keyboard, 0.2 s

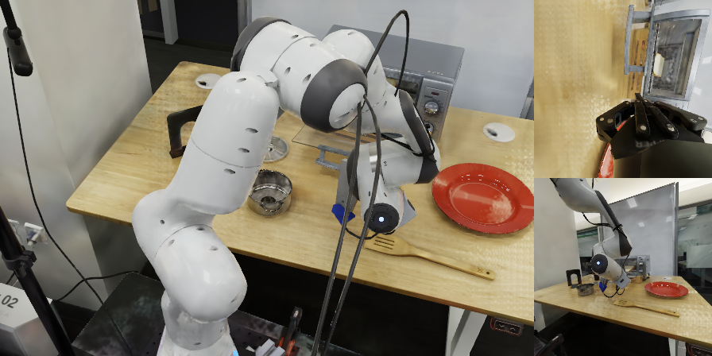R 291 947 1055, 20 42 88, 9 -91 41, 0. Camera 1034, 0 68 73, 100 0 0

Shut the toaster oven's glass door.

> d5 r25 w12 i1
